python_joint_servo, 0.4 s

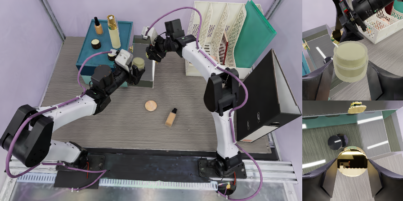R joints 26 131 121 -31 -29 -43, 516 20 155, 37 73 -57, 93 -26 27, 54. L joints -29 80 39 39 8 0, 374 76 217, 80 -59 -3, -59 -80 1, 54. Camera -128 7 834, 48 1 -88, 4 -100 1
right.servo_j([0.459, 2.292, 2.116, -0.536, -0.513, -0.745])
right.gripper.move(0.054)
left.servo_j([-0.507, 1.390, 0.673, 0.685, 0.132, 0.003])
left.gripper.move(0.054)

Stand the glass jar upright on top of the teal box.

right.servo_j([0.479, 2.331, 2.026, -0.149, -0.410, -0.618])
right.gripper.move(0.014)
left.servo_j([-0.451, 1.267, 0.708, 0.485, -0.028, -0.008])
left.gripper.move(0.013)
